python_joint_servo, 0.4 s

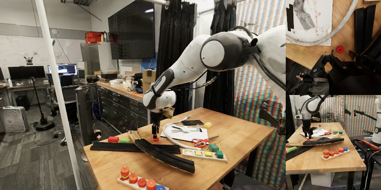R joints -7 37 -8 -101 9 138 -47, 644 -162 38, 0 1 -100, -46 89 1, 59. Camera 134 462 512, 68 -68 -25, -71 -70 -2
arm.servo_j([-0.121, 0.638, -0.141, -1.762, 0.154, 2.400, -0.828])
arm.gripper.move(0.059)

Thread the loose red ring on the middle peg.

arm.servo_j([-0.119, 0.642, -0.143, -1.759, 0.157, 2.401, -0.835])
